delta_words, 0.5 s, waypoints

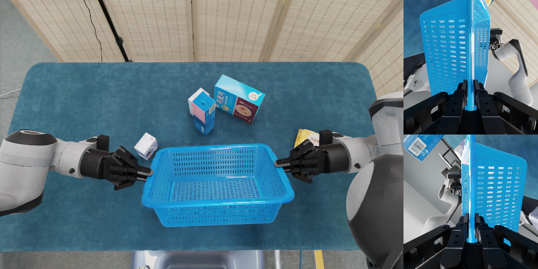R 213 629 168, -98 12 -13, 17 73 -66, 8. L -149 631 146, 98 9 -19, 20 -73 65, 9. Camera 830, 0 92 38, 100 0 0

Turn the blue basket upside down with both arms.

R right 3 up 4 near 19 tipnear 27 tipleft 4 close 8 L right 3 up 23 near 13 tipnear 27 ccw 4 tipright 4 close 9
